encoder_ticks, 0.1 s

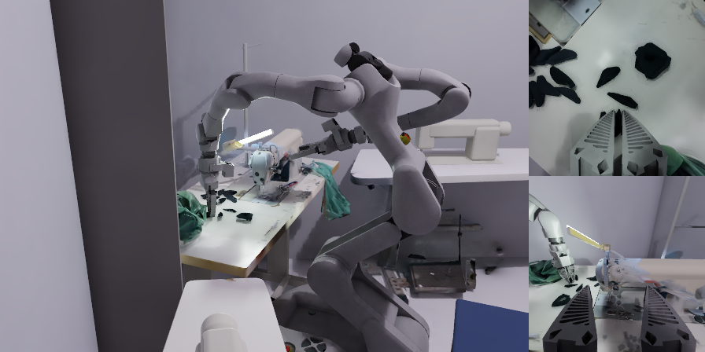R joints -142 3 9 -160 6 1 7, 282 -259 210, 93 1 -37, 2 -100 1, 119. L joints -49 5 142 -67 -34 -1 -50, 538 44 17, 1 0 -100, -69 73 0, 14. Camera -327 1667 840, 34 -87 -34, -93 -37 0
431,2086,2147,233,2119,2055,2130,119,1495,2105,3659,1291,1662,2033,1483,14

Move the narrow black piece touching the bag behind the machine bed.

431,2086,2147,233,2119,2055,2130,119,1495,2106,3659,1289,1662,2033,1483,12
